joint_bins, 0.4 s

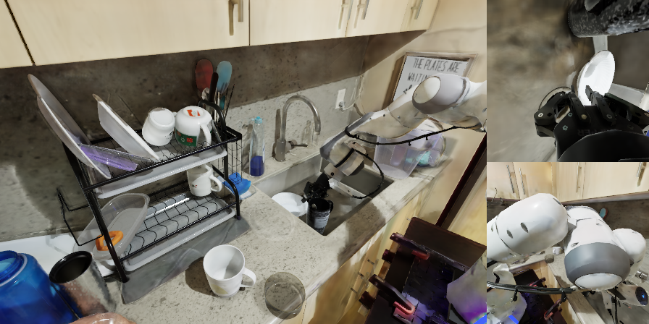R joints -54 63 24 -97 34 151 -38, 579 -244 41, 37 48 -79, 48 64 61, 32. Camera 223 600 790, 57 -64 -52, -75 -66 -2

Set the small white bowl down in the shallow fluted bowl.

119 100 128 110 128 117 131 93
